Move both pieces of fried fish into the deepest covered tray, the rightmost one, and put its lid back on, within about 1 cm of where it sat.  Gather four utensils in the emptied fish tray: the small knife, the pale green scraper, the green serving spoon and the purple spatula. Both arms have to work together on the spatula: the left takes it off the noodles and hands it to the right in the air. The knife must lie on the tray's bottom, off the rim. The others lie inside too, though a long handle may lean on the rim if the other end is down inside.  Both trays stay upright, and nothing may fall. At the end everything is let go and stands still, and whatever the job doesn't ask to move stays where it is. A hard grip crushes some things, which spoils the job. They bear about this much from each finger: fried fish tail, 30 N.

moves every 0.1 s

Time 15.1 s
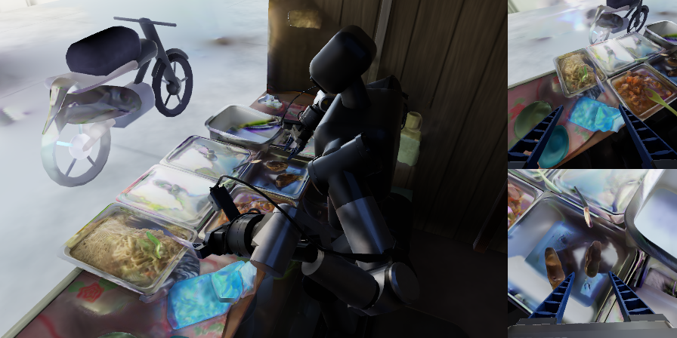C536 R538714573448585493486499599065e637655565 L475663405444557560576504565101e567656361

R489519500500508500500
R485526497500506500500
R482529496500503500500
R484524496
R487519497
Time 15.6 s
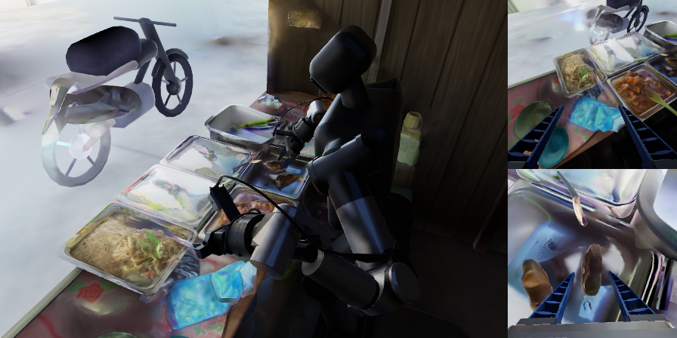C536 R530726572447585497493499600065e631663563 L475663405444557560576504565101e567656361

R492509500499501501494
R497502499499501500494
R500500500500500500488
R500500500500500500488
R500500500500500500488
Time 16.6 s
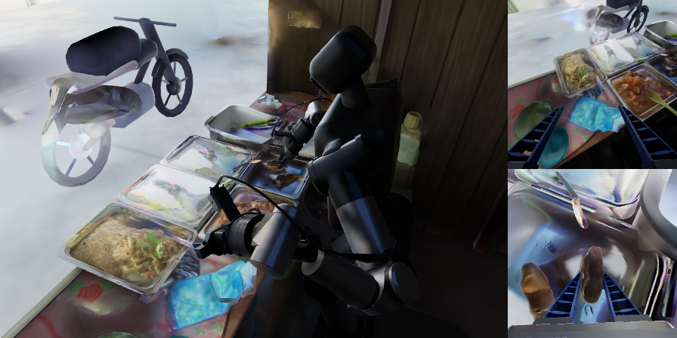C536 R529724572447585496494501600038e630663564 L475663405444557560576504565101e567656361

R499468502501499501494
R499470502501499500494
R500483502501500500504
R498493502
hold
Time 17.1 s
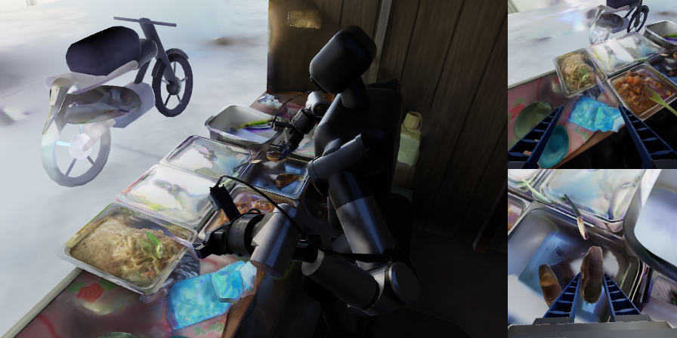C536 R529715572447585496493500600038e630659567 L475663405444557560576504565101e567656361

hold
R500486500
R500472500
R496457509501501500500
R493447517501503501500
R485458538502508502500e489467524
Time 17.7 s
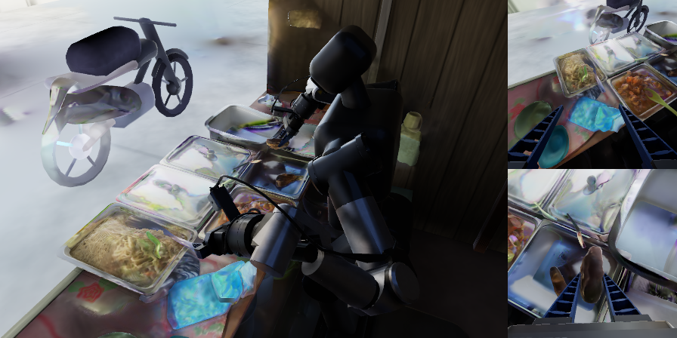C536 R528698577447585498498501600038e627652573 L475663405444557560576504565101e567656361

R480475555502512502500e485468523
R481491564502514501500
R479499563501515501500
R478502562500515501500
R477500562500514502500
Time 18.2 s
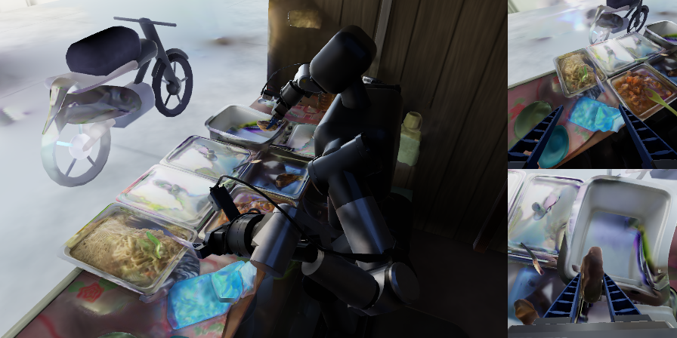C536 R518695609447584513524500597038e615645581 L475663405444557560576504565101e567656361

R477500563501514502500
R476501563501515502500
R477513556500513502500
R479524551500512502500
R487542529499508501500
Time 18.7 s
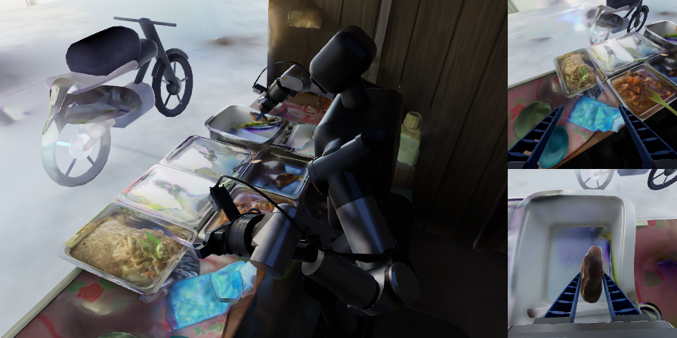C536 R508703638450582527546499589038e597648583 L475663405444557560576504565101e567656361

R492554510499503501500
R498552500
R500541498
R499527499
R500521499
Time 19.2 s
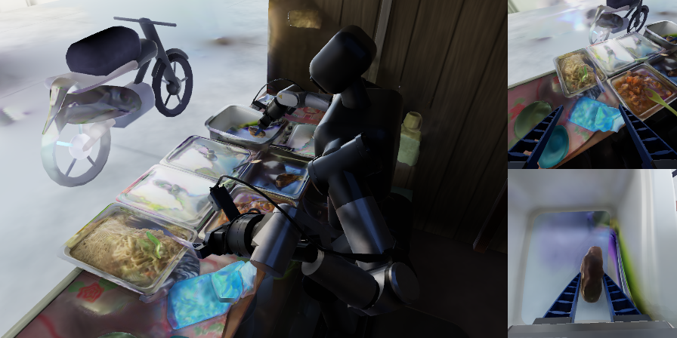C536 R507724640450582527548500588038e591656579 L475663405444557560576504565101e567656361

R498509500500500500522
R499502499500500500522
R498499499500500500514
hold
hold
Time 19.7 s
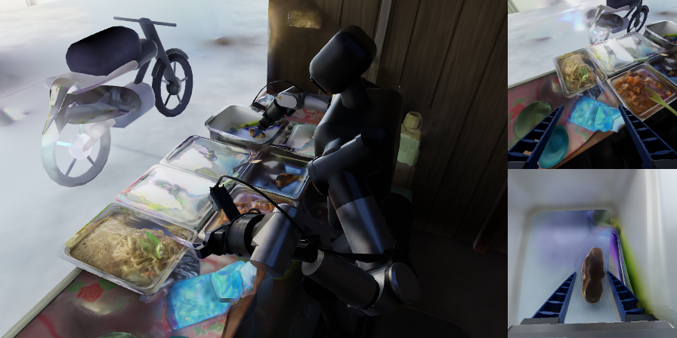C536 R506725640450582527548500588059e591656579 L475663405444557560576504565101e567656361

hold
R500488500
R500475500
R501457499501498501500
R504449495500497500500
R511454478501492500500
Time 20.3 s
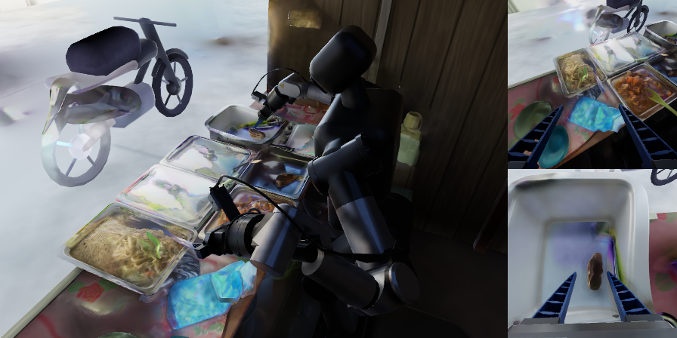C536 R507708636449582525544501590059e596651582 L475663405444557560576504565101e567656361

R516463460501486500500
R525485448501482498500
R527495446501481498500
R528502443500481498500
R527500443500481498500
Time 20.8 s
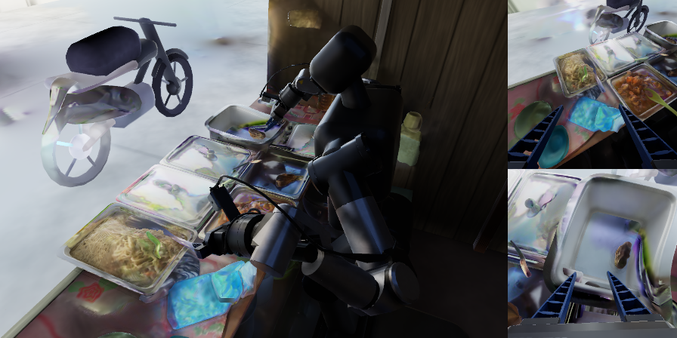C536 R518700608444583507512500599059e617647580 L475663405444557560576504565101e567656361

R527500443500481498500
R527500443501481498500e530503486
R527500442500481498500e527504485
R525500441499481499500
R526499442500481499500
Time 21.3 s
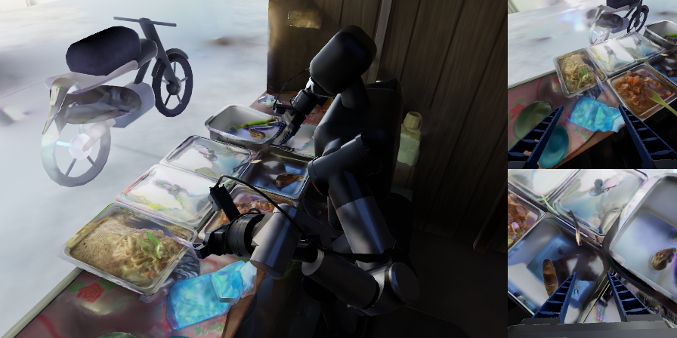C536 R531699578447584488476499597059e631647574 L475663405444557560576504565101e567656361

R526500441500481499500
R525501442500481499500
R525503442499482499500
R519519456499486499500e512497492
R513535470500491499500e508503492
